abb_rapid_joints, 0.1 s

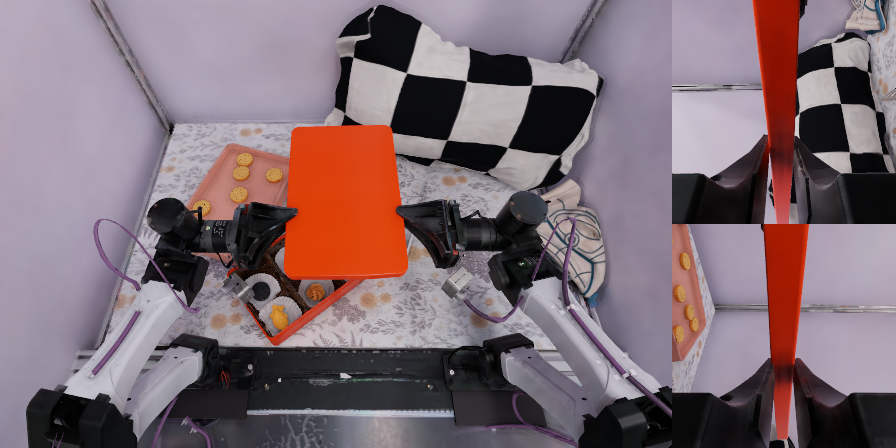R joints 12 53 32 23 -77 -88, 213 -92 309, 0 100 0, -2 0 100, 16. L joints -10 52 31 29 81 83, 208 103 310, -2 -100 0, 2 0 -100, 15. Camera -123 11 857, 51 2 -86, 1 -100 -2
T_ROB_R: MoveAbsJ [12.3,52.5,32.0,22.8,-77.0,-88.5], vmax, fine, tool0;
T_ROB_R: g_MoveTo 15.8;
T_ROB_L: MoveAbsJ [-10.3,51.8,30.5,29.0,81.0,82.8], vmax, fine, tool0;
T_ROB_L: g_MoveTo 15.4;

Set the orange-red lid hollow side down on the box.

T_ROB_R: MoveAbsJ [12.4,52.5,32.0,22.8,-76.9,-88.5], vmax, fine, tool0;
T_ROB_R: g_MoveTo 0.0;
T_ROB_L: MoveAbsJ [-10.5,51.6,30.5,28.3,80.8,82.9], vmax, fine, tool0;
T_ROB_L: g_MoveTo 39.7;
